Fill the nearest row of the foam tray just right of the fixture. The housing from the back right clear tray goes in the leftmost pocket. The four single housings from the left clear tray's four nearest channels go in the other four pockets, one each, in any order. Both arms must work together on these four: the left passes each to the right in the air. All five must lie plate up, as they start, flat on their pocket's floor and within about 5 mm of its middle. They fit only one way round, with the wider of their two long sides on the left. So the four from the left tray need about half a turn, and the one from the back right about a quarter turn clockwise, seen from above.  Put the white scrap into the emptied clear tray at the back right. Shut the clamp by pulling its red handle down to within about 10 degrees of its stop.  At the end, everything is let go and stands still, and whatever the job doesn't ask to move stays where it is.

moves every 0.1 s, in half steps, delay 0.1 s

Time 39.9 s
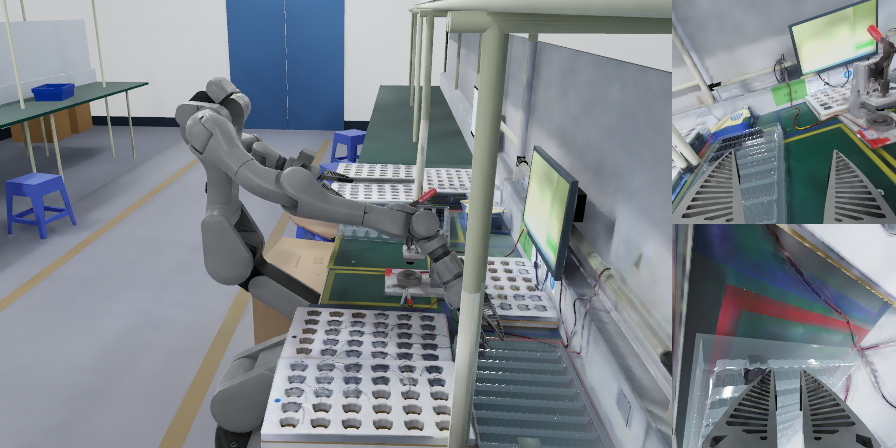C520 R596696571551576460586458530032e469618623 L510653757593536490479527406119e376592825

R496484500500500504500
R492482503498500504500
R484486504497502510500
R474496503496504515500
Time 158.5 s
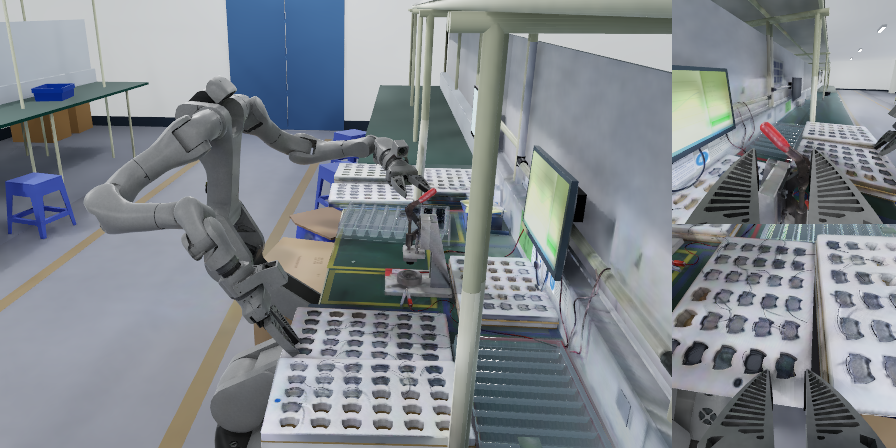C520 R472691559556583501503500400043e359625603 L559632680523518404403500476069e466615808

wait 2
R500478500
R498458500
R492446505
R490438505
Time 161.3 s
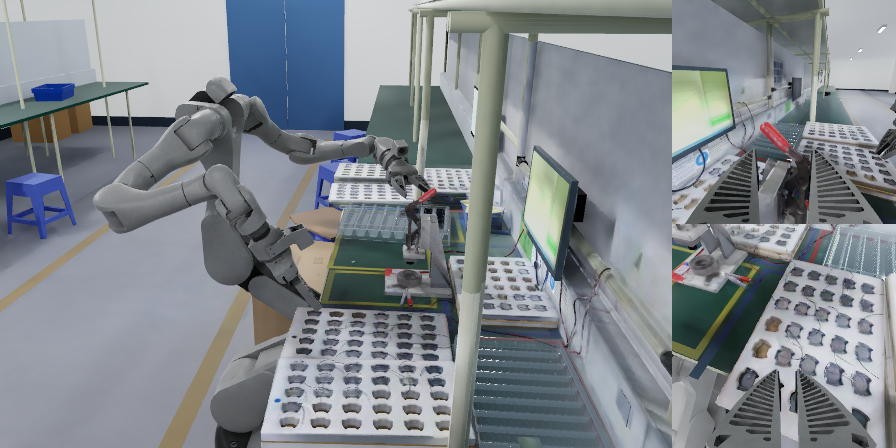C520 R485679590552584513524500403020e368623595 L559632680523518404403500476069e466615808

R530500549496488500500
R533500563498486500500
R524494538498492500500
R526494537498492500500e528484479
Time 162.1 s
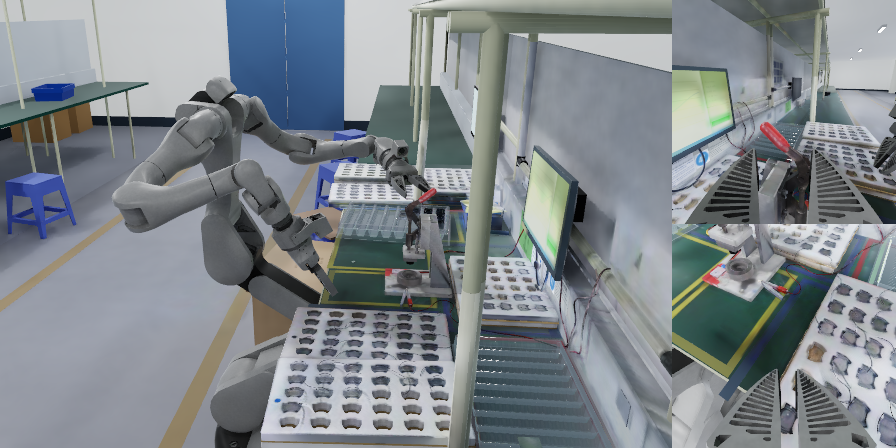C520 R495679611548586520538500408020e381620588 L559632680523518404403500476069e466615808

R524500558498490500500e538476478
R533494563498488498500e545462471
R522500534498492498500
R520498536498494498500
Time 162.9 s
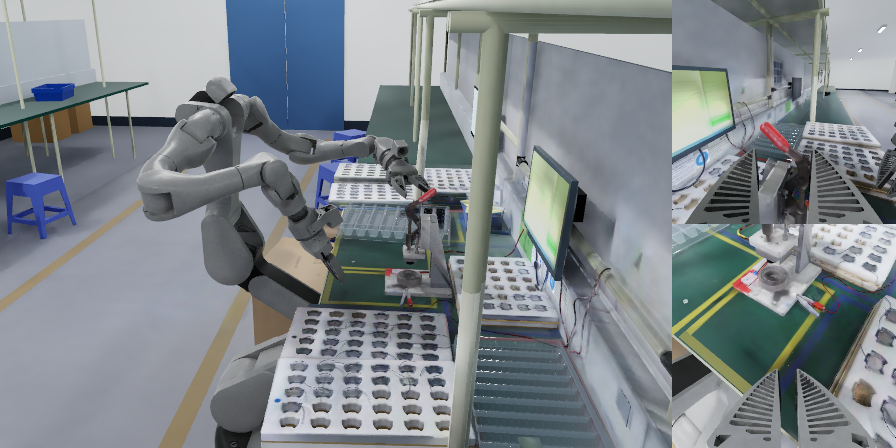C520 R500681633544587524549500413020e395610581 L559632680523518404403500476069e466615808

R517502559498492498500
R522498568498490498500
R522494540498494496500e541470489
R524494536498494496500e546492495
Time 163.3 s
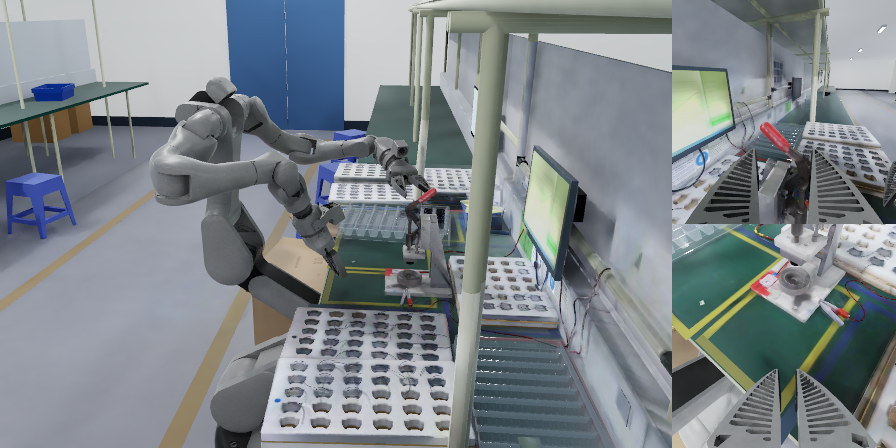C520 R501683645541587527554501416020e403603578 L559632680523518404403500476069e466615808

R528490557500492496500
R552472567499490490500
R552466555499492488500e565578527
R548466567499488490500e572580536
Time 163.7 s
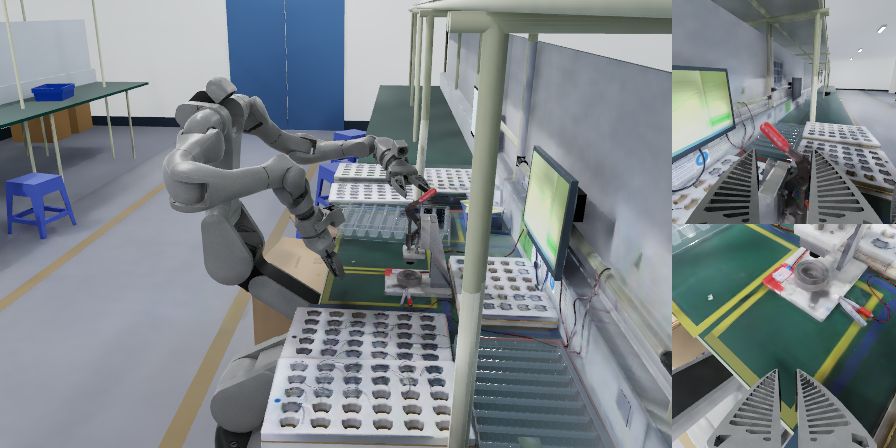C520 R501687654538588527557501418020e412608579 L559632680523518404403500476069e466615808

R529486577502488496500
R534486575501490494500
R524490550502494496500
R520492550502494498500e546500513
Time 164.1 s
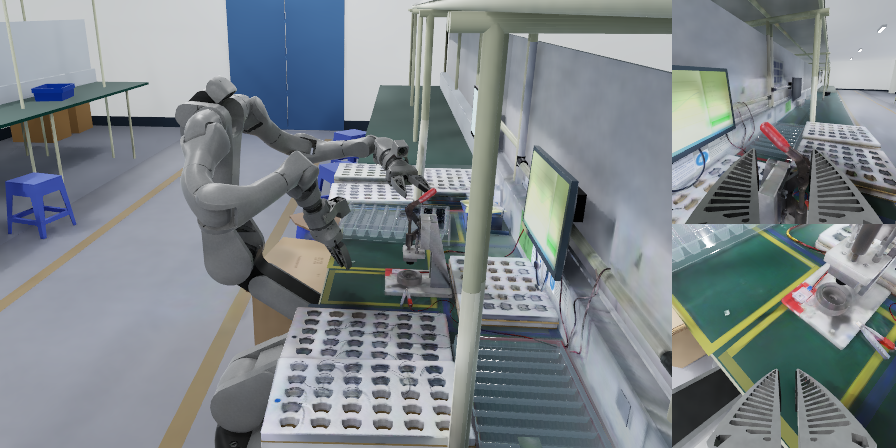C520 R505685667538588530563500422020e425621587 L559632680523518404403500476069e466615808

R515504561500492500500e559498520
R537486566499492494500
R527486547502496496500
R518494550500494498500e544494517
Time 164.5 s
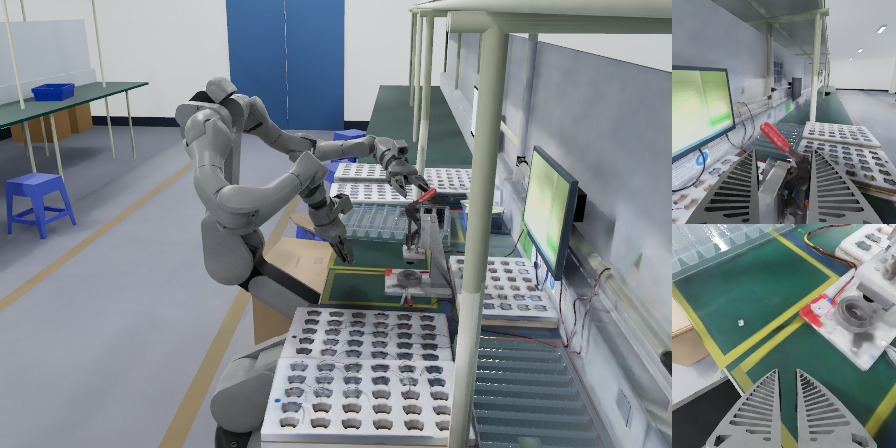C520 R507686679535588532567500426020e435623592 L559632680523518404403500476069e466615808

R513506561498492500500e555492524
R534488571502492496500
R524490550
R513500549500494498500e540486520
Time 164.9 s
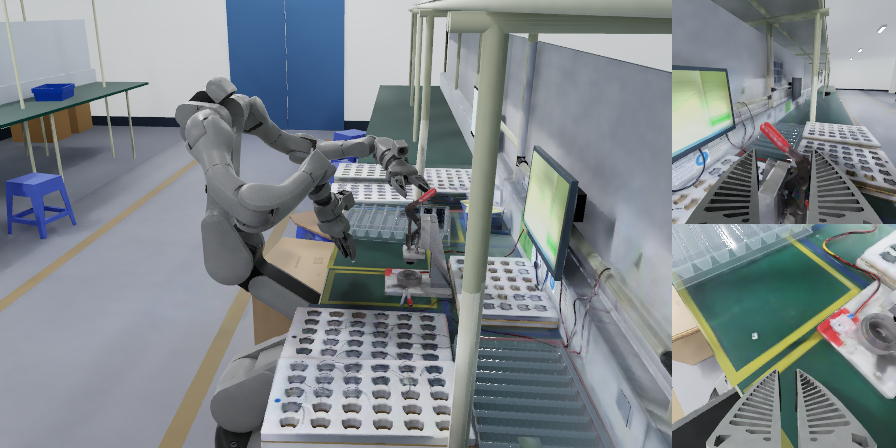C520 R509687690533588534571500430020e445623597 L559632680523518404403500476069e466615808

R511508561498492500500e551482527
R534492573502494496500
R525492546
R517506540500498498500e532482517
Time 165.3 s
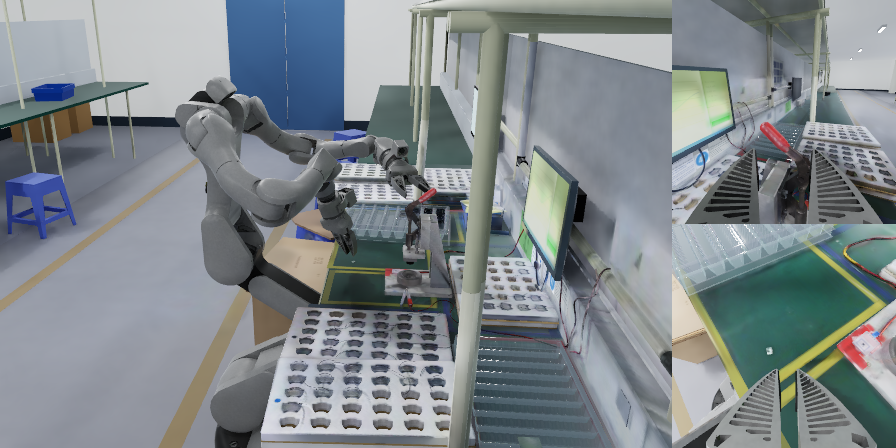C520 R510689702530589535575501434020e454622604 L559632680523518404403500476069e466615808

R515516543500498498500e534480518
R529502545502498496500
R518504532
R509510525
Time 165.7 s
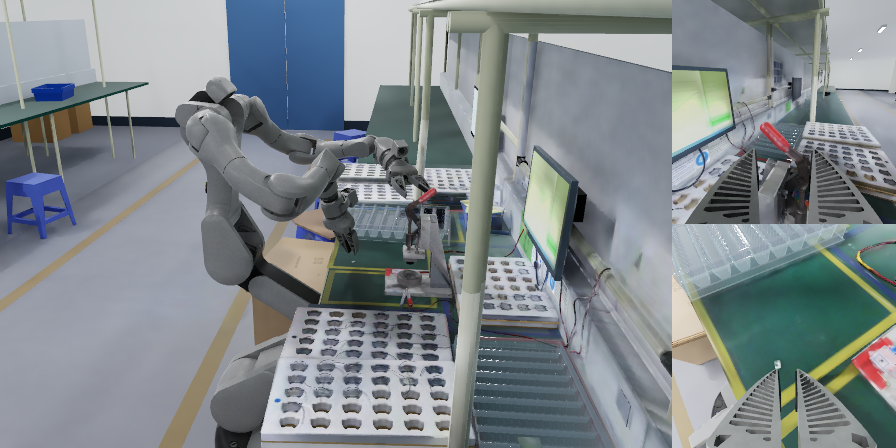C520 R511692709529589536576501435020e459620608 L559632680523518404403500476069e466615808

R508516519e513490507
R508518517e512486503
R518502514
R513504511
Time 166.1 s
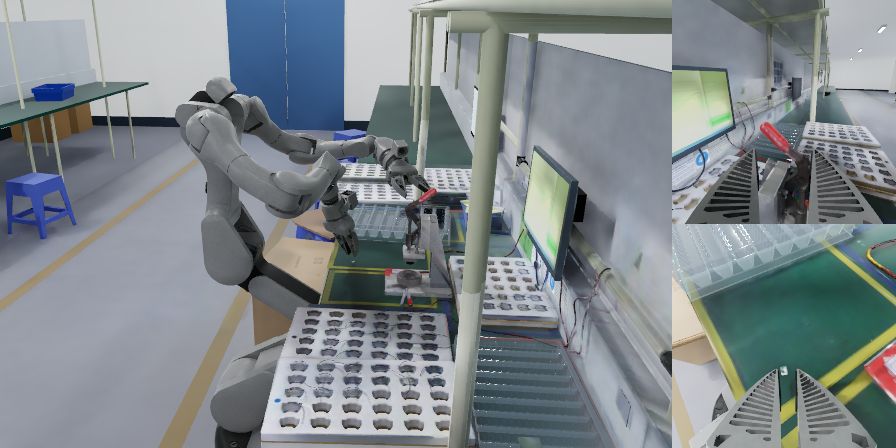C520 R511695713529589535577501436020e461620610 L559632680523518404403500476069e466615808

R509508509
R505508510
R503508510
R505510508e506492501
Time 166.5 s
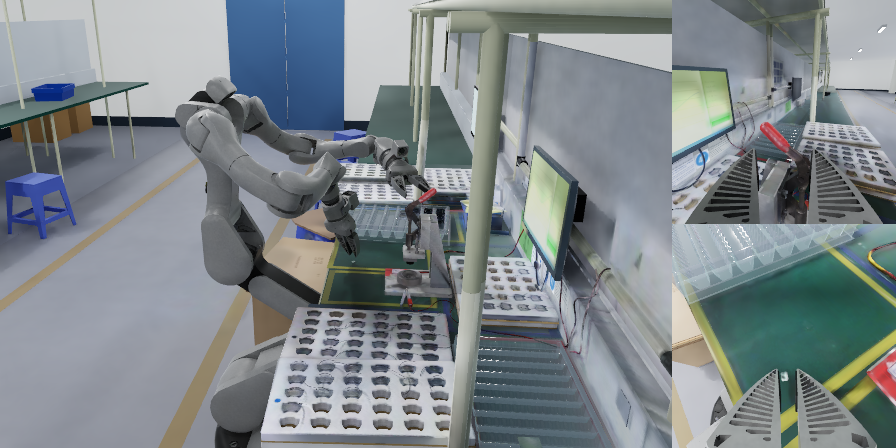C520 R512696715530589536577500436020e462620611 L559632680523518404403500476069e466615808

R505508506e506490499
R513496505
R510498503
R508500501
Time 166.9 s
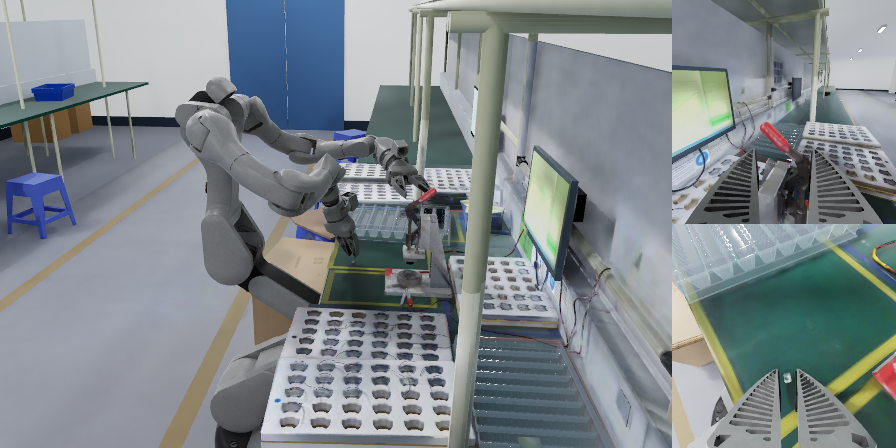C520 R512697716529589536577501436020e462619611 L559632680523518404403500476069e466615808

R506500499
R506500499
R504500500
hold
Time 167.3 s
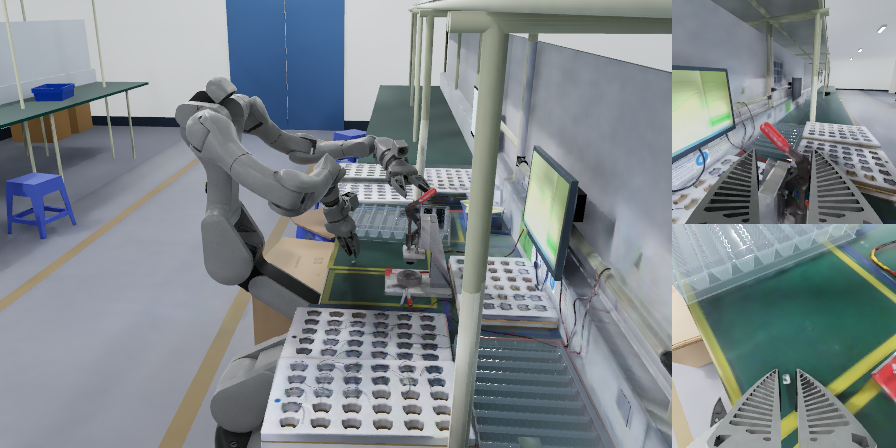C520 R513697716530589536576500435020e463619612 L559632680523518404403500476069e466615808

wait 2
R502504502500494500500
R500508502500490500500
R496512498498490500500
R496510498498492500500
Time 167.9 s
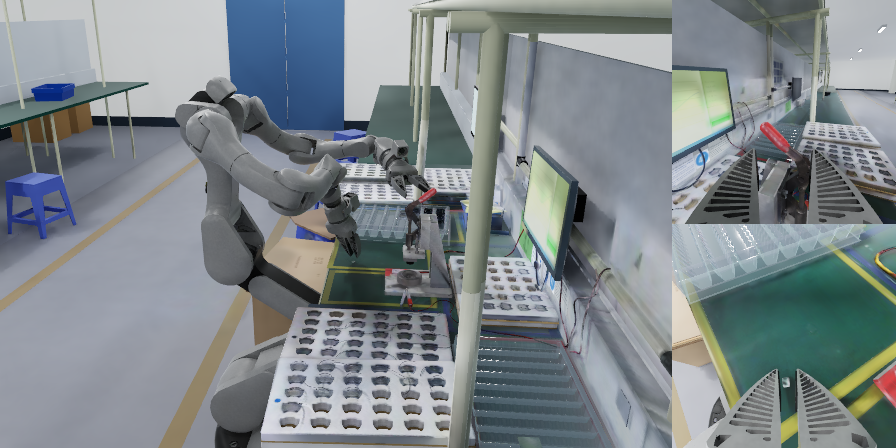C520 R513698717529588537579500438020e463619611 L559632680523518404403500476069e466615808

R498510498500492500500
R496512500500490500500
R494514499498490502500
R496510496498492502500
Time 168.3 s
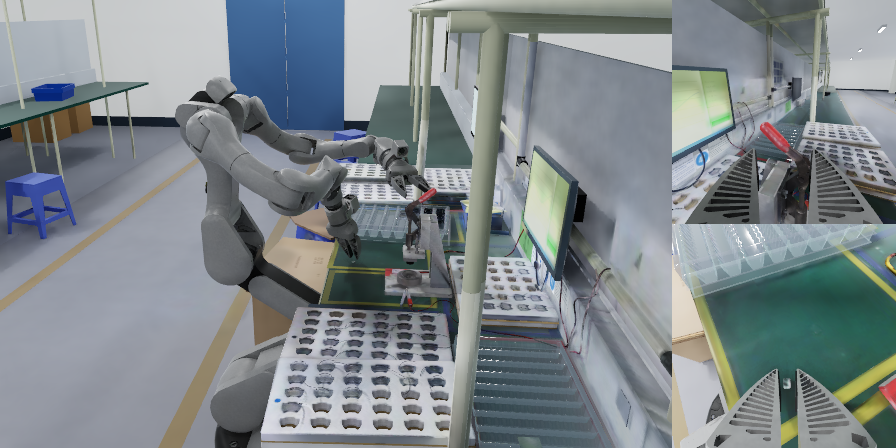C520 R513699717527588539582500443020e463619611 L559632680523518404403500476069e466615808

R498510496
R498512496
R498512496
R494512499
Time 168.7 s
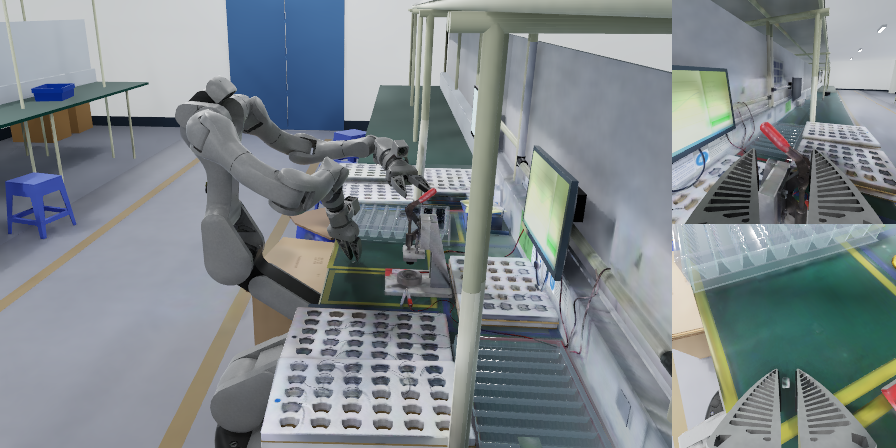C520 R513701717526588540584500445020e463618611 L559632680523518404403500476069e466615808

R494510501
R494508501
R500500500
hold
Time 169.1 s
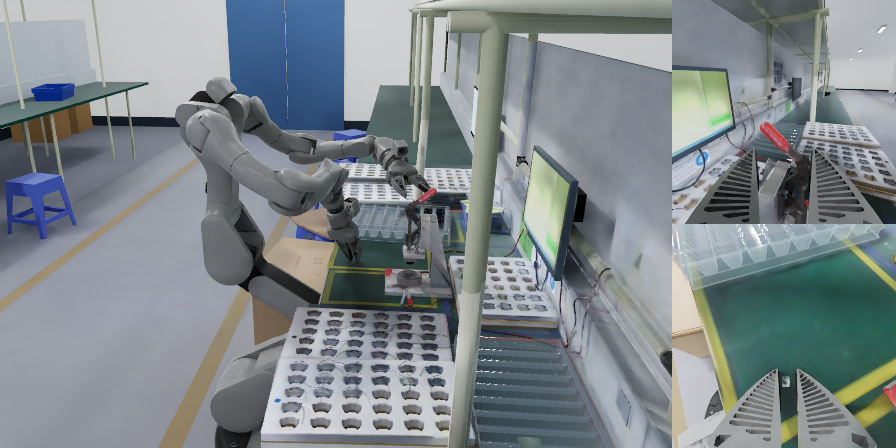C520 R513702717526588539584500446020e463619611 L559632680523518404403500476069e466615808

R500500498
R498498498
hold
R498500500
R496502502
R496504502
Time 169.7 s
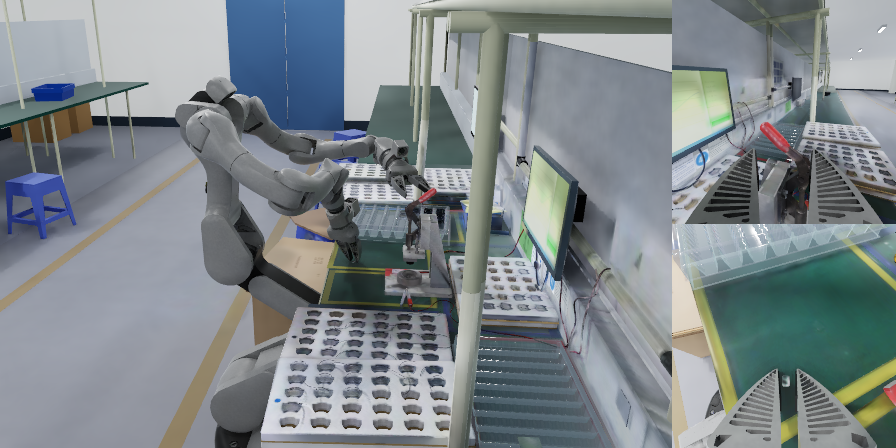C520 R513702717526588539584500446020e463619611 L559632680523518404403500476069e466615808

R496506502
R496506500
R500500500
hold
R498500498
R498498498
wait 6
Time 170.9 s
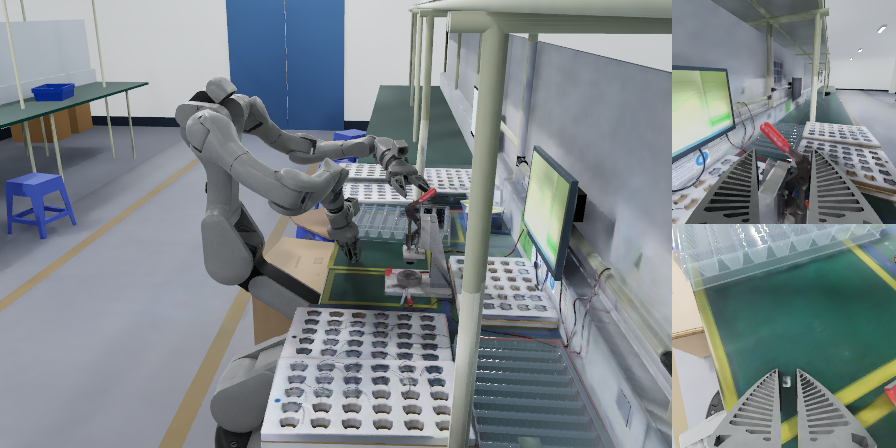C520 R513702717525588539584500446020e463619611 L559632680523518404403500476069e466615808

hold
hold
R500502500
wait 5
R500504500
R500504500
R498504500
hold
hold
hold
R498502500500500500495
R498502500500500500495
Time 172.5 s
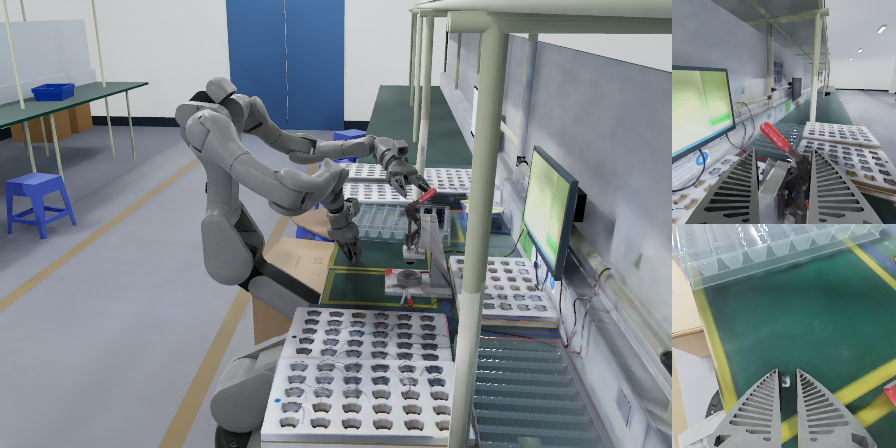C520 R513702717525588539584500446019e463619611 L559632680523518404403500476069e466615808

R500502500500500500495
R500502500500500500495
R500502500500500500495
R502502498500500500495
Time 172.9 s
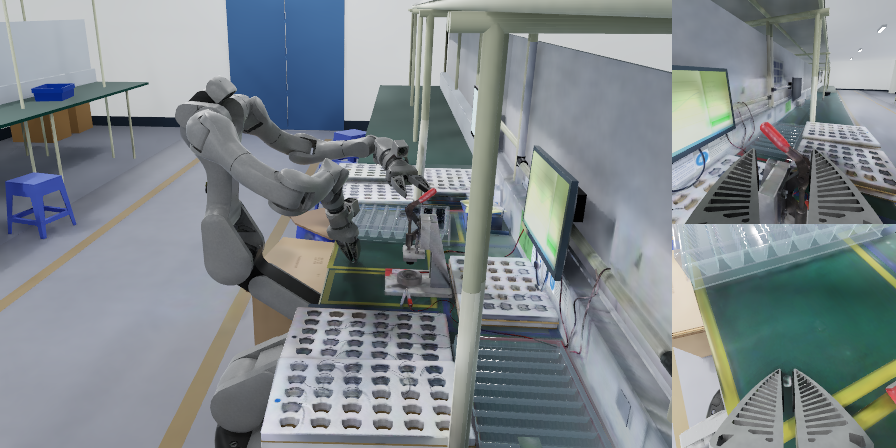C520 R513702717525588540584500446010e463619611 L559632680523518404403500476069e466615808

R502500498500500500495
R500498498500500500495
hold
hold
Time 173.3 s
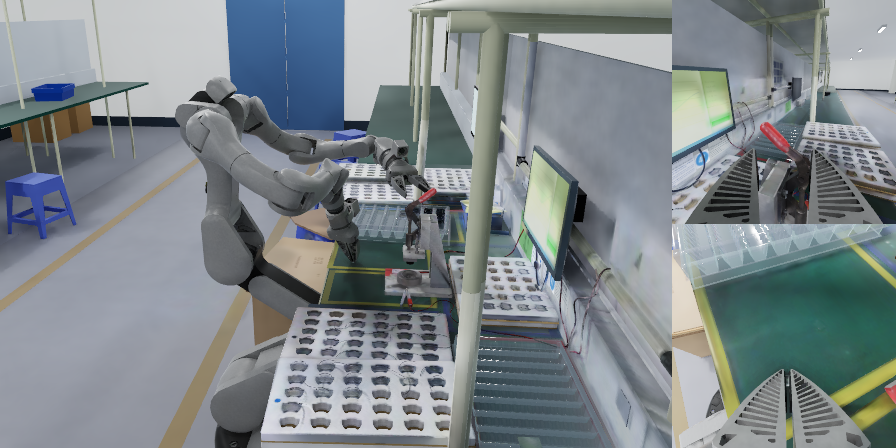C520 R513702716525588540584500446005e463619611 L559632680523518404403500476069e466615808

hold
R500490500500500500509
R500482500
R502468500
R504458500
R506472499
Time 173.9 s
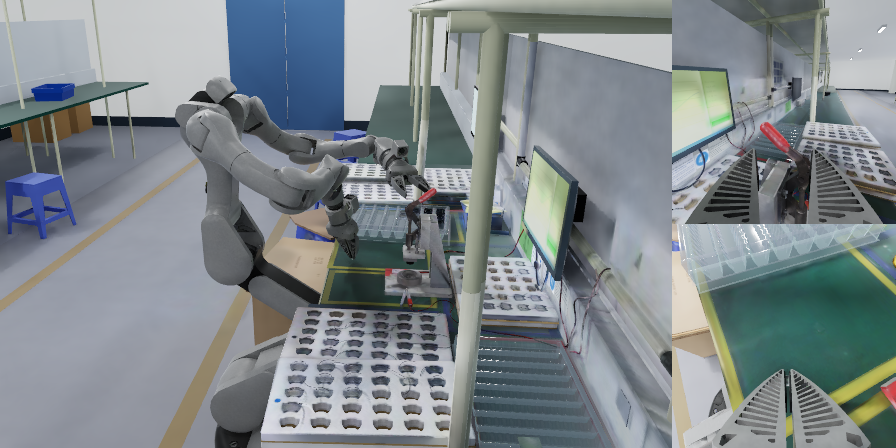C520 R512698717525588540584501446005e463617611 L559632680523518404403500476069e466615808

R504488498
R502496498
hold
hold
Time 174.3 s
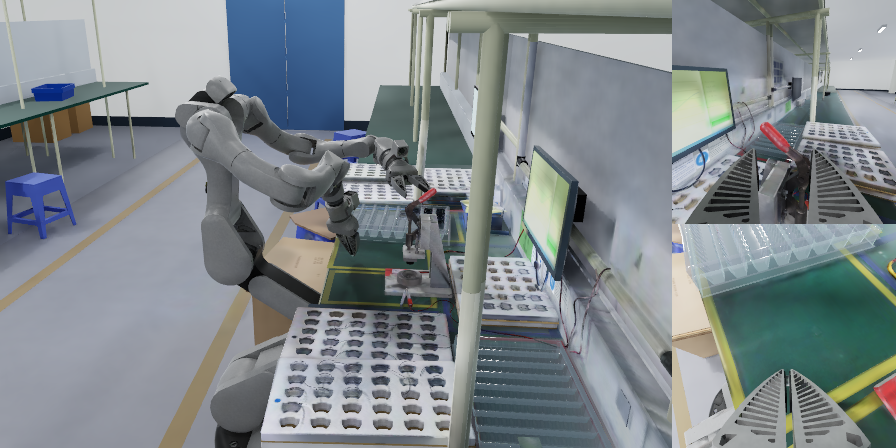C520 R513696716525588539584500446005e464616610 L559632680523518404403500476069e466615808

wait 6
R501494472498504500500 L500500498
R504488443498506502500 L502500496
R510484426498508500500 L503500494
R506490449498506500500 L504502498
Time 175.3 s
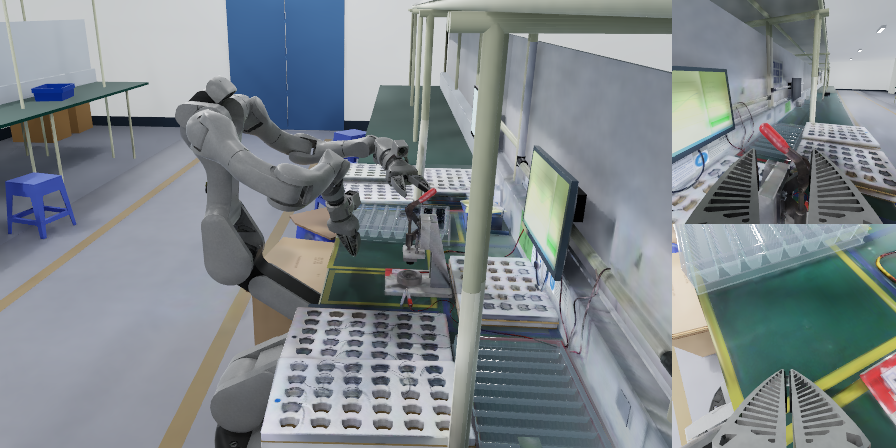C520 R513694709525589538582501443005e462614606 L559632679523518404403499476069e467616807

R504490449498506502500 L509506487
R505486439498508502500e481468460 L513510472
R508484427496508500500e477462454 L516506466
R509486453498506500500 L512502479
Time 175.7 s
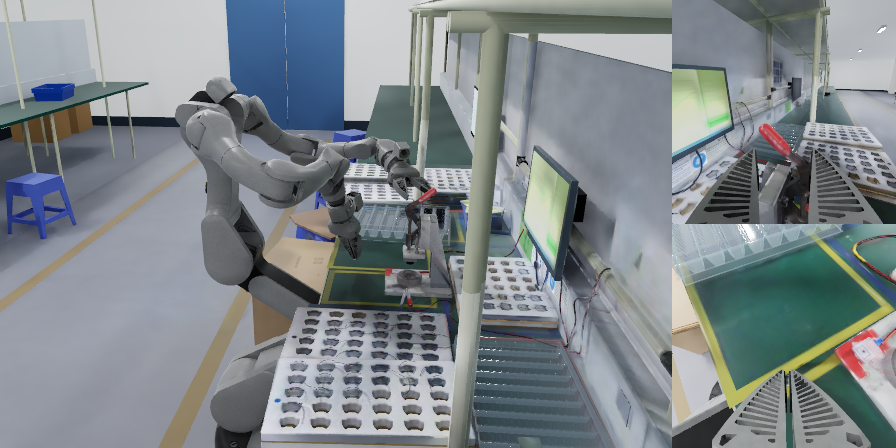C520 R514692697526590535580501440005e458610599 L560633675523518404403499476069e469616805

R507488453498506500500 L511504475
R503488439498508502500 L512508466
R506484427498508502500 L512506460
R504490449498506500500 L509504475
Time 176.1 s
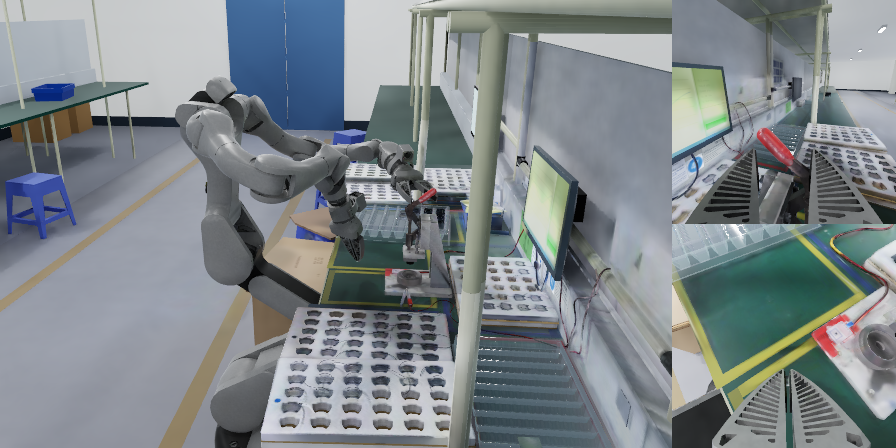C520 R515689686526591533577501436005e454605593 L562633669523518404403499476069e472617801

R508490447498506500500 L502498480
R507486437498508500500 L496494480
R512484424496510500500e470466469 L489492477
R508490449496506500500e482470480 L492494483
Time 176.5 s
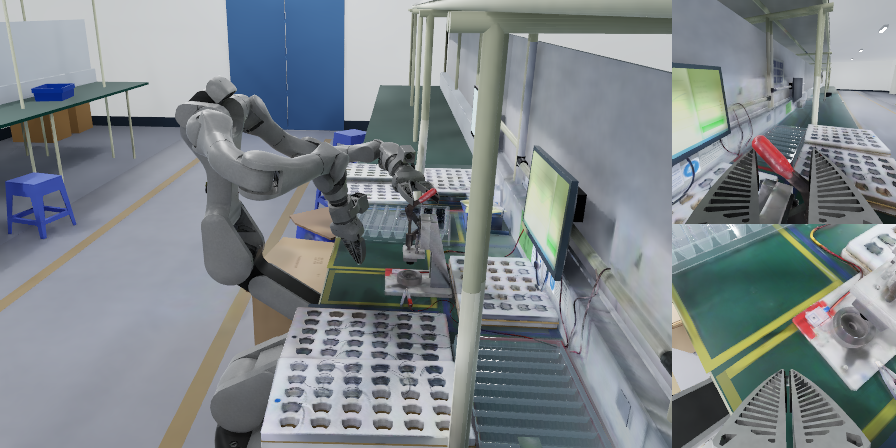C520 R516686675526591531573502432005e448601587 L563633665524518404403499476069e473618798

R517484450498506498500 L483486494
R513484438498508500500 L472474499
R510484424496510500500 L464470502
R510488447496506498500 L476484501
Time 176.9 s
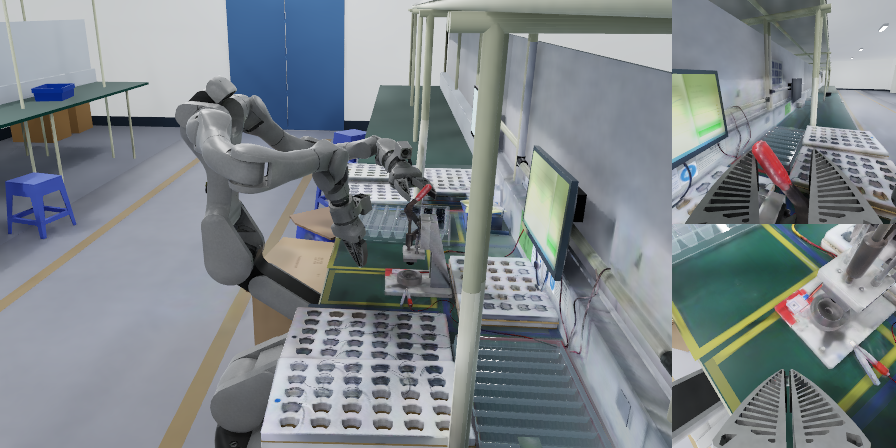C520 R517684664527592528570502429005e443597583 L559629664524518405403500476070e472617800

R512490448498506498500 L470488503
R513488436500510500500 L460484504
R516488424498512500500 L454484505
R512492448498508498500 L468494502
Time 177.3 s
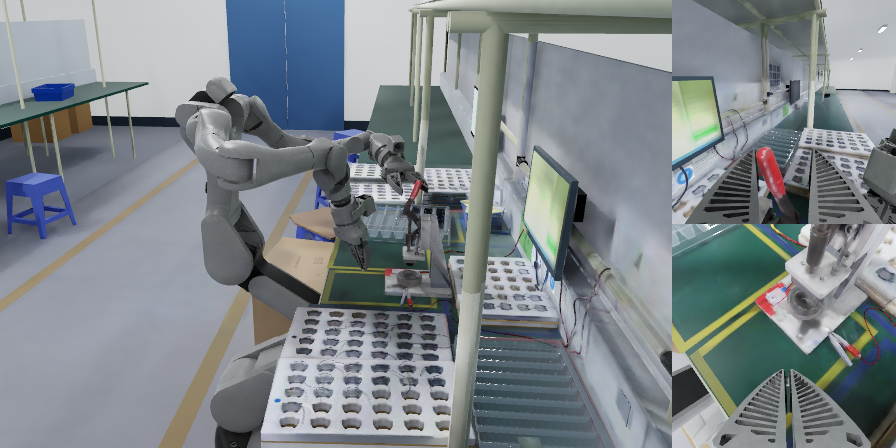C520 R519681652528592526566501425005e438594581 L553624664524518404403500476070e469617803

R521496451500510496500 L466500502
R532496440501516494500 L456500505
R537494432503520492500 L450502505
R523498455501512494500 L466506504e477514511
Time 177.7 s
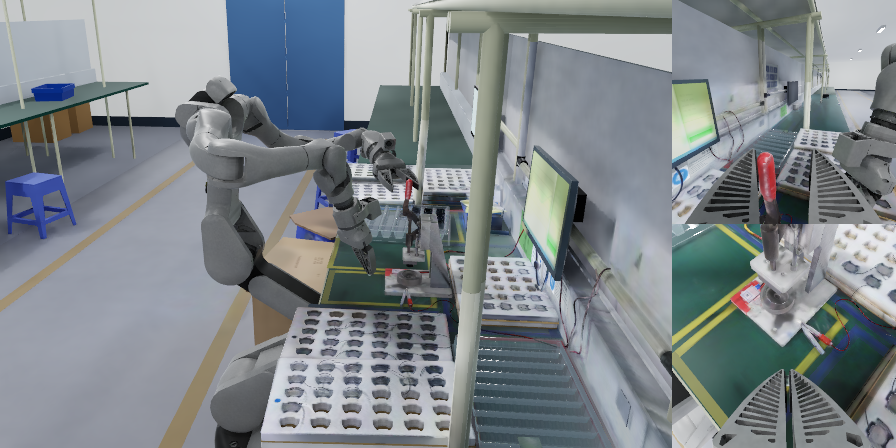C520 R523680641533592524559500419005e433593579 L546623665524517404403500476070e466618807

R525498455502512496500 L464512502e475516509
R532496444503516494500 L456516503
R539496431503520492500 L450520503
R525500455501514494500 L464516504
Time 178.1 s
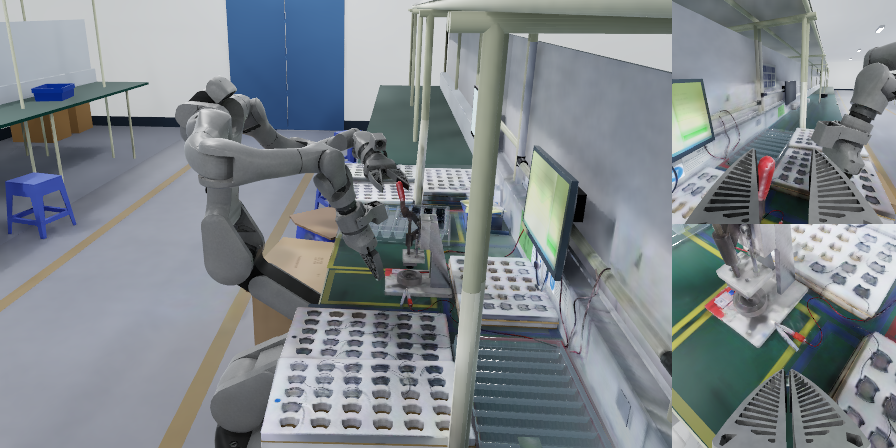C520 R529679630538590522550499413005e428592577 L539623666524518404403501476070e461620809

R525498455501514494500 L466520502
R532498442501516494500 L464522504
R535498432503520494500 L456526503
R523498455502512496500 L470520501
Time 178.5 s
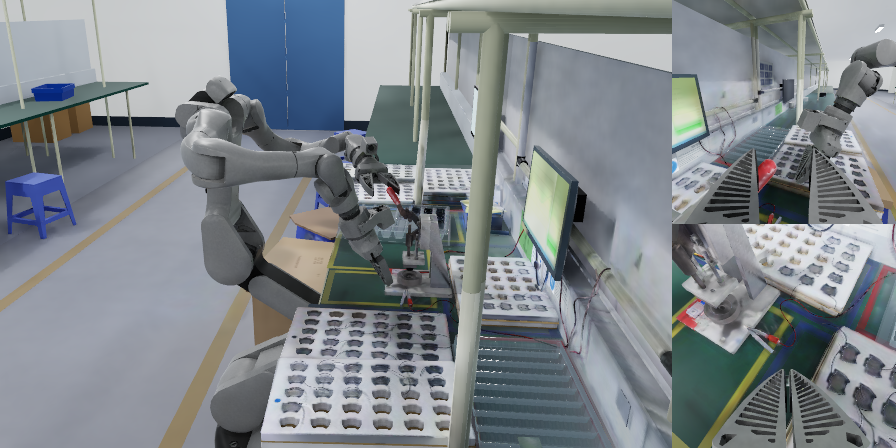C520 R534678619544588518540499408005e425592576 L532627667524518404403500476070e456621812

R523498455502512496500 L474526503
R532498444503516494500 L474532505
R537496434503520492500 L470540503
R523500455501512494500 L480528502
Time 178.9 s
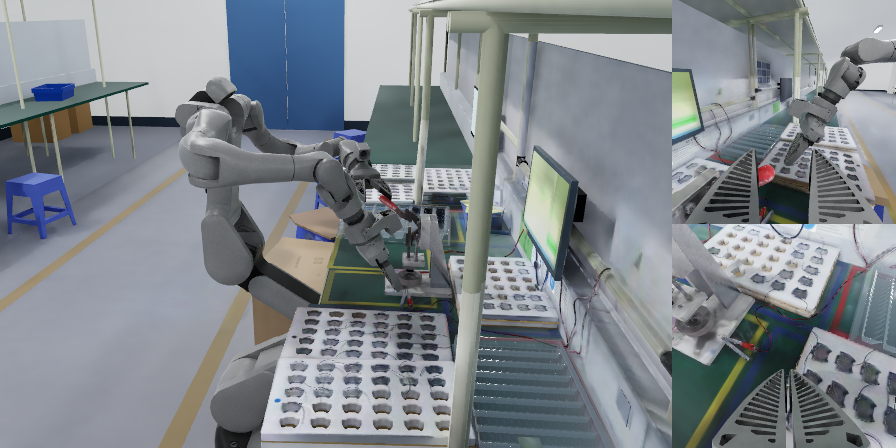C520 R540677609549586515530500405005e423592576 L527632667523518404403500476070e451622814

R523502455502512496500 L484526502
R532502444502516496500 L486530502
R537502438501520494500 L484536502
R524502461502512496500 L488526501
